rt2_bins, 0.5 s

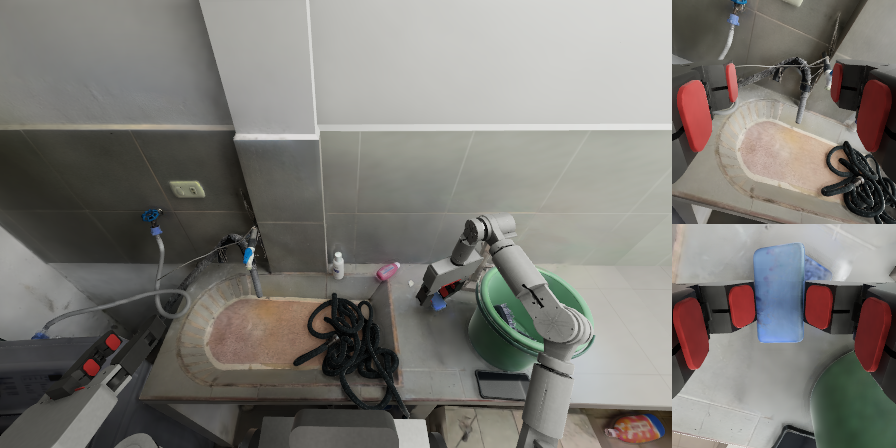R 566 -358 88, 14 -3 -99, 37 -93 8, 27. L 255 507 432, 93 2 -36, 13 -95 29, 106. Camera -46 2 1109, 70 3 -71, 2 -100 -2

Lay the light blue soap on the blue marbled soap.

0 156 114 96 142 128 167 213 128 128 128 128 128 128 0
